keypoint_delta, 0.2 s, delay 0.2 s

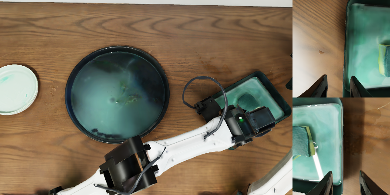R 475 794 344, -30 95 12, 84 20 50, 29. L 214 802 196, 4 96 28, 85 -18 49, 25. Camera 901, 1 94 35, 100 -1 0

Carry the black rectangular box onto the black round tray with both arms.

R500500500504501502496499498 L509499498503496511496499505
